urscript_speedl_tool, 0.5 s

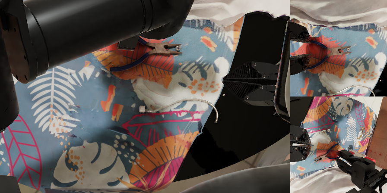R 287 750 382, -64 69 34, 19 -29 94, 0. L 138 828 486, 0 100 -1, 0 -1 -100, 24. Camera 852, 19 89 41, 98 -21 0

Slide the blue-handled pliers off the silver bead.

speedl(in_tool([0.000, 0.000, 0.000, 0.00, 0.00, 0.00]), a=5) # right
rq_move(255) # right
speedl(in_tool([0.006, -0.026, 0.002, 0.00, 0.00, 0.23]), a=5) # left
rq_move(188) # left
